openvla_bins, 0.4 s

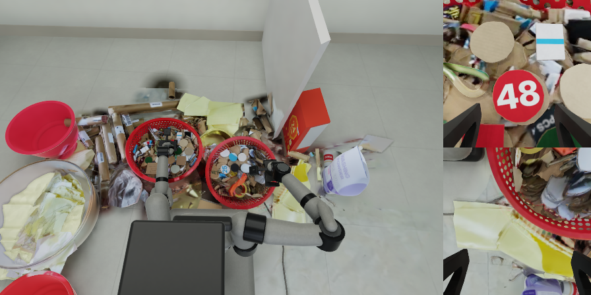R 237 151 1170, -2 47 88, 0 -88 47, 89. L -329 -26 1495, -1 -21 98, 100 2 1, 62. Camera 1504, 2 -48 -88

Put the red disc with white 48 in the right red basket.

128 128 128 128 128 128 253 128 129 140 128 128 128 175
